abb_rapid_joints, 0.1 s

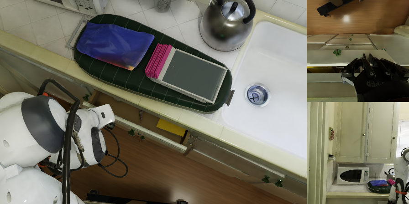R joints 44 41 -12 -150 13 202 40, 397 146 -117, 27 -8 -96, 31 95 1, 21. Camera 171 -82 997, 28 3 -96, 12 -99 0
MoveAbsJ [43.6,40.7,-12.3,-150.3,13.5,201.9,39.5], vmax, fine, tool0;
g_MoveTo 20.6;

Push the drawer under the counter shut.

MoveAbsJ [46.1,43.8,-15.9,-147.1,15.3,203.8,38.3], vmax, fine, tool0;
g_MoveTo 20.1;
